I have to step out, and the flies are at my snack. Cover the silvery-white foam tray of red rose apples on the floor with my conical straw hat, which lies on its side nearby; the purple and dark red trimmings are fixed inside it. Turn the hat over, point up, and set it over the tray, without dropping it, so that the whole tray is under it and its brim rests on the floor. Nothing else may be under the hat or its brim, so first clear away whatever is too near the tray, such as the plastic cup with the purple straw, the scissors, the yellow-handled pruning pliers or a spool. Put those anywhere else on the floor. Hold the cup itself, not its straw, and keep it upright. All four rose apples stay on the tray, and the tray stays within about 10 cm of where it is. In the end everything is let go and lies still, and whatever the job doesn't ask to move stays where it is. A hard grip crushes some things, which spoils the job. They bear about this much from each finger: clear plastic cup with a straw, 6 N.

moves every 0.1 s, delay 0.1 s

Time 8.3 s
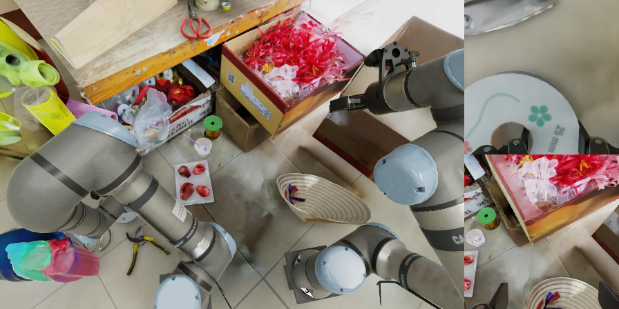C560 R583621358489586549599503517088 L400773335500600500510499600045

L499502500500500501518
L499501500500500501518
hold
hold
hold
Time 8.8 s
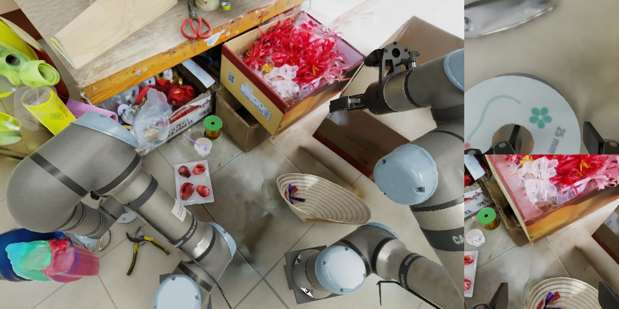C560 R583621358489586549599503517088 L399773335499600501510499600063

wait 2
L501493500
L501486500
L500468500
L499453501
L507435505501501501500
L514422510502503503500
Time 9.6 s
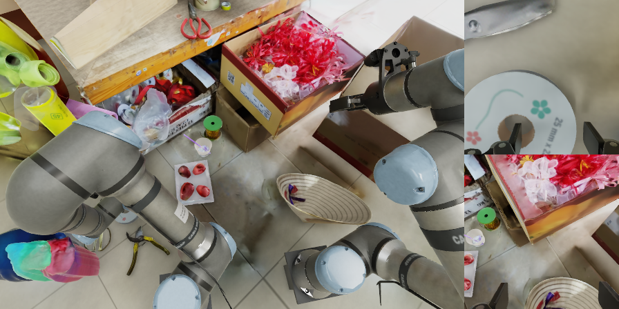C560 R583621358489586549599503517088 L399765335500600500510500600063

L535429522504507508500
L553439533506511512500
L569458543508515516525
L579473549509517519525
L585484553510518520525
